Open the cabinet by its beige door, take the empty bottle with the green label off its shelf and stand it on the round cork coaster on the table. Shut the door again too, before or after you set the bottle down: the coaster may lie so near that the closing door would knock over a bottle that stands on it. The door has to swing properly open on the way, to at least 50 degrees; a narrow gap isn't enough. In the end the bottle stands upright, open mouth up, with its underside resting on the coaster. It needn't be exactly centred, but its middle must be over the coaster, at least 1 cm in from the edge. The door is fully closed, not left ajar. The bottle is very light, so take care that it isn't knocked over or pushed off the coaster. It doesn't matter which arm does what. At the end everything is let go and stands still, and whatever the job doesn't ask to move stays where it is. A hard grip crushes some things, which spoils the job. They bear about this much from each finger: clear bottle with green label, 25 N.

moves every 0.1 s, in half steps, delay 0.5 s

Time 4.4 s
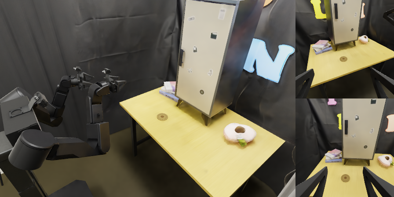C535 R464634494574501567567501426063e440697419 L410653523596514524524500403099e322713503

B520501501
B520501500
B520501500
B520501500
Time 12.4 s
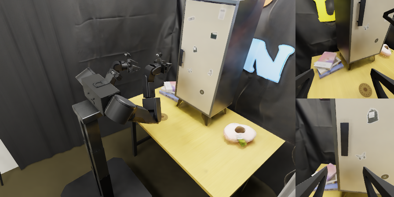C535 R539634557573501568568501427063e516697482 L485653586596514525525500403099e397713564

hold
hold
R511500512
R521500522500504500500
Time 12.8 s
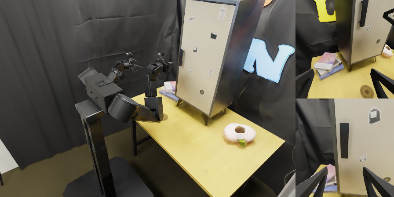C535 R541634559573501568568501427063e519697484 L487653588596514525526500403099e399713566

R539502541500508500500e532460508
R550500553500508500500e540446511
R557498566494510495494 Le489492507
R568508569494510501494 Le487492507
R565514569495508503500e520444523
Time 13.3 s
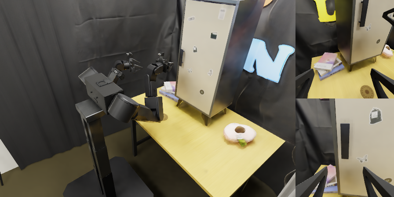C535 R542634561573500569569500427063e520696485 L487653588596514525526500403099e400713566

R561506561498508503500e523438523
R550498550495506496500
R549510539494504501500
R536512529
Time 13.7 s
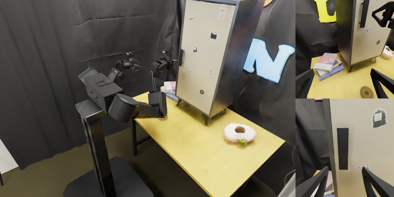C535 R554634572577498564564500423057e525687487 L488653588596513525526500403099e399712566

R528504522e516464505
R508496516499500502460e515470504
R499490507497502495460
R506498499500502497460
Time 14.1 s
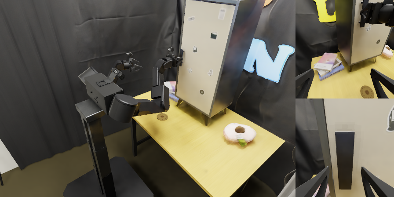C535 R564634581579499562562501421057e528678491 L487652588596513525526500403099e399712567

R504502501498500499472
R504504501497500500472
R504504501498502499472
R498502493498498499490
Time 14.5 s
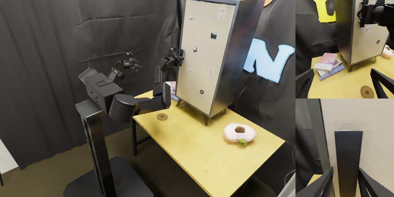C535 R566634584579501562562502421036e529674492 L487652588596513525526500403099e398712567

R489504488497494500490
R477502474500488500490 Le491494505
R467500464503484500490e532516456 Le491494505
R456498452503478500490e538522443
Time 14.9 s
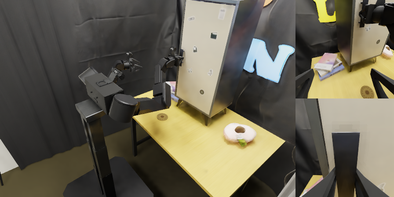C535 R566634584579500562562502421029e530674491 L487652588596513525526500403099e398711567

R448498446501474498490
R441500433504468498490
R437498422506466499490
R438498412503464500490 L516500490
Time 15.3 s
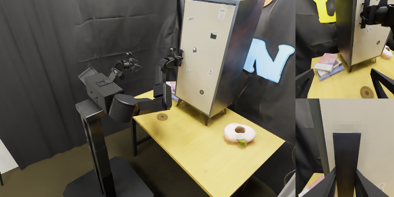C535 R564634582576501565565500424029e532675489 L487652588596513526526500403099e398711567

R440498406503462500490 L531500481
R446498401503462500490 L557494464
R452498397506464499490 L576486453501502498500
R461498395504466501490 L595480435500506497500
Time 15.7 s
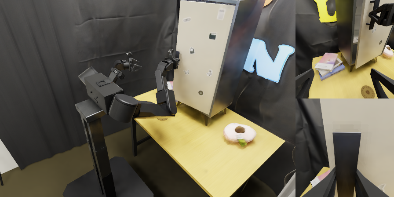C535 R554634570560501580580500440029e539681475 L487652588596513526526500403099e398711568

R467498391504466501490 L605482433
R474496392503466500490 L614486428e620490488
R481498393503466500490 L616492432499504502500e615484485
R491498393504468501490 L614492438
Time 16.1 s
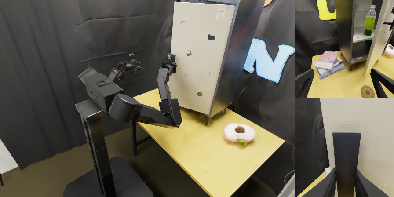C535 R545634553537502593593500463029e544687457 L495655584595516528528501404099e406712567

R497498392504470501490 L612490436
R507498395504470501490 L598494445497504503500
R513498398503470500490 L585494455
R520498408502472501490 L561492475
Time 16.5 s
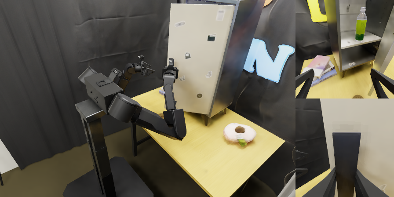C535 R540634534511502599599500489029e547690434 L515653571595515528528502404099e426712564

R525498415502474501490e483492432 L547494479
R524496432502478501490e486494453 L526492493
R522496443503484502490 L515488497
R518496458503488502490 L509486502e506484515
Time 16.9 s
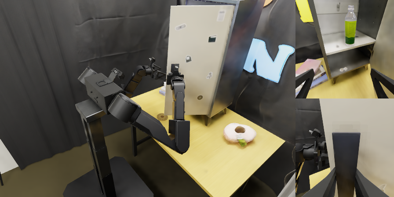C535 R541634513487501599599501513029e545689412 L533653560595517526526501403099e442710559

R516496467503492502490 L509488502e505484517
R509496482 L506488502
R505496491 L502494507
R499496494 L501500506
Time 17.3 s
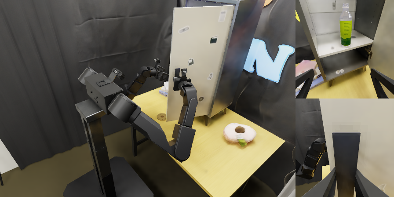C535 R544634499469501595595501531029e543686400 L538654557595518525525501403099e448708557

R499496494 L501500506
R499496494 L499498504
R500496497
R500496497
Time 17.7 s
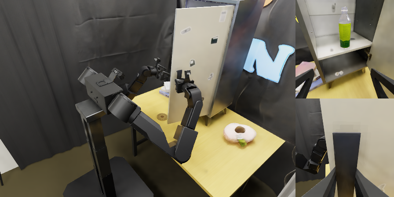C535 R546634496465501594594500535029e543685398 L539652556595517525525501403099e449707557

R498496499
R498496499
hold
hold
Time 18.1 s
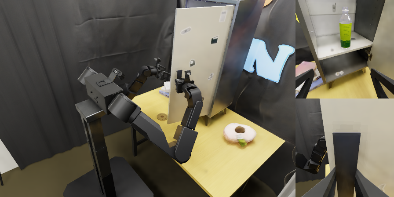C535 R546634495465500594594500535029e543685398 L539652557595517525526501403099e448707558

L516502503
L532502508500502500500
L558506514499504502500
L573508518499506502500
L592514523497506503500
L607516527496506502500
L615518520495508503500
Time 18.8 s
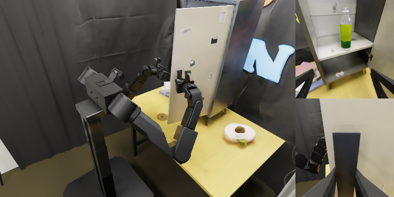C535 R546634495465500594594500535029e542685398 L540652558595516525525501403099e449706558

L611520522496506505500e552442509
L593520518496506505500e544446509
L578520514501504506500
L557516505
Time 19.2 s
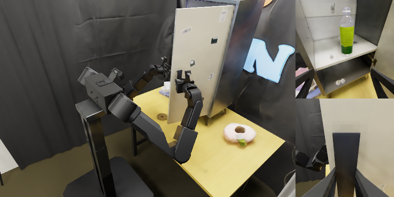C535 R546634495465500594594501535029e542685398 L554652563596515522522502402099e454700561

L546514494496504505500
L527506486496506502500
L513502487
L507500485
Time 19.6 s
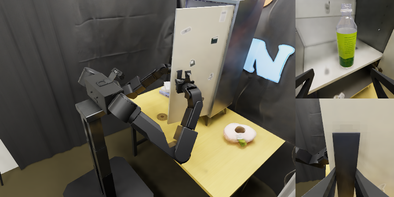C535 R546634495465500594594501535029e542685398 L574654570597515518518501402099e462690564

L507500485
L507500485
L505498484
L504498485
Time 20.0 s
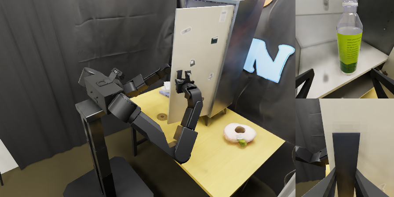C535 R546634495465500594594501535029e542685397 L579656571597518517517501401099e465686564

L502498494
Le498496506
hold
hold
L499498504
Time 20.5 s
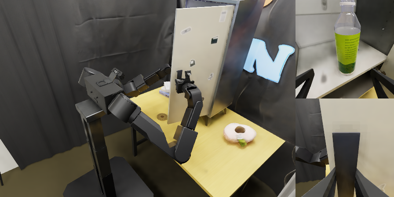C535 R546634495465500594594501535029e542685397 L580656569597518516516500401099e466686563

L497498503
hold
hold
hold
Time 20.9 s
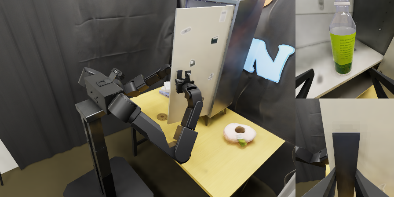C535 R546634495465500594594501535029e542685397 L581656568597518514514499401099e466686563

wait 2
L519498505
L537498509
L564502513502498501500
L582510507
L587516498498502506495
L576518502497500507495e549420483
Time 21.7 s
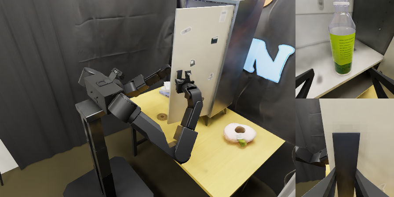C535 R546634495465500594594501535029e542685397 L581655568598516515515500401099e468684563

L555524508497498507492
L539526508499498507492
L521524499496500505492
L510520490496500505492
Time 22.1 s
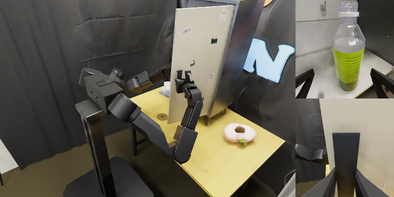C535 R546634495465500594594501535029e542685397 L594652571598514516516502401097e474674562

L503510490499502502492
L504508488499502502492
L504508488497502500492
L504508488497502500492
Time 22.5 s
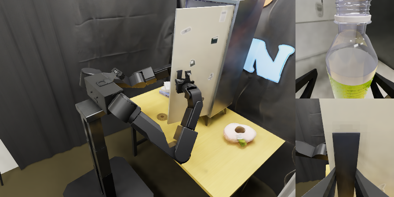C535 R546634495465500594594501535029e542685397 L602654574597516517517501401086e479664560

L503506490499502502492
L502506494499500502492
L501504498499500502492
L501504498500500500492
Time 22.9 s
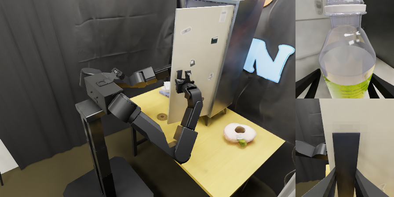C535 R546634495465500594594501535029e542685397 L602654574597516517517501401073e480663560

L500502500498500499492
L500504500500500500495
L500502500500500500495
L500500500500500500495
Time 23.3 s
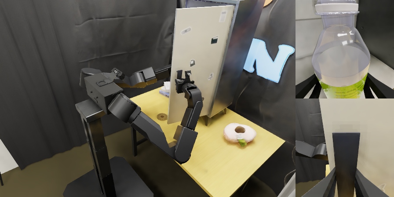C535 R546634495465500594594501535029e542685397 L603654573597516516516501401062e480663559

L497490500500500500506
L496480499
L481470498
L468462498e479508527
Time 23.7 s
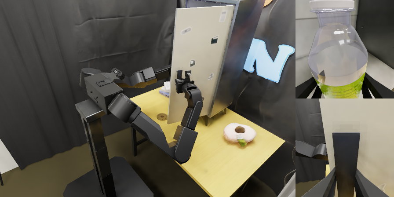C535 R546634495465500594594501535029e542685397 L603655573597517516516501401058e480663559

L463460496501502493500e472516532
L456488511507500498500
L469506516
L487504507
L495498503
L493498505
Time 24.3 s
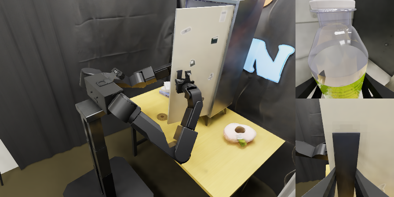C535 R546634495465500594594501535029e542685397 L600647568598516514514500401058e479664561

L493498505
L495500506
L495504509
L495504509
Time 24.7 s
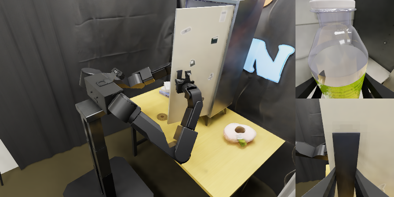C535 R546634495465500594594501535029e542685397 L597649570598516514515500401058e476666563

L497504507
hold
hold
hold
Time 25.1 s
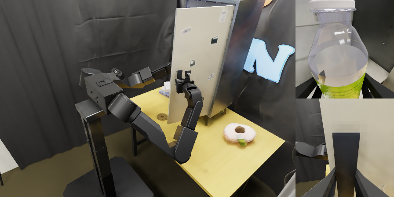C535 R546634495465500594594501535029e542685397 L596648569598516514514500401058e476666563

hold
L483500496
L465500495
L438498491
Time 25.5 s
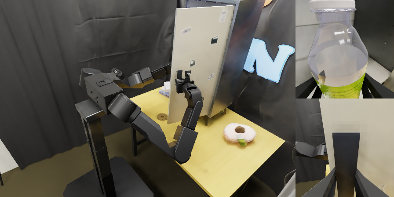C535 R546634495465500594594501535029e542685397 L596648570598516515515500401058e475668564

L422494489
L398486480
L383482473502502494500
L374494471503502493500
L374510471503500493500
L388544477501500493500
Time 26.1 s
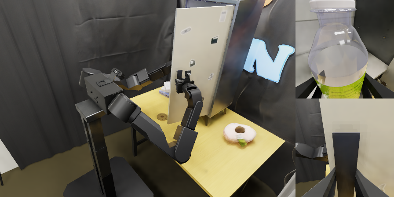C535 R546634495465500594594501535029e542685397 L585651570597519515516500401058e468676567

L401566477501500493500
R494500513500506500490 L416588484
R489500527500510500490 L426596484
R481500546498516499490 L431600483498498499500
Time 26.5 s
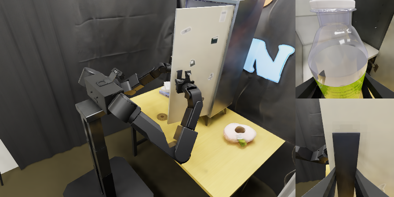C535 R546634495465500594594501535029e542685397 L566654565597519515516501401058e456688570

R475502560498520499490 L433606482
R471502577498524499490 L434610477500498500500
R473504588498528499490 L434612480
R478502598498530499490 L435610481
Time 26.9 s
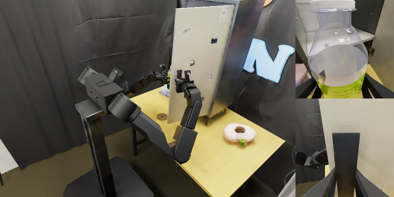C535 R546634497468500595595501532029e542686398 L547670561597517516516501401058e437704568

R484502600498532499490 L438606484
R491502603497532500490 L449588487500498503500e429522464
R496502604497530500490 L458578489e444518465
R503504605497530500490 L471556497
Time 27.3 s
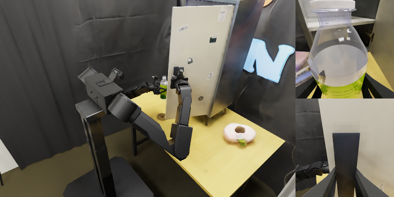C535 R541634511489499599599501511029e544690411 L533694558597515518518500402058e416715562

R509504607497530500490 L477542510
R516504608496532502490 L504530521502494501500
R523506608494532501490 L525526523
R530506606494532501490 L555524524
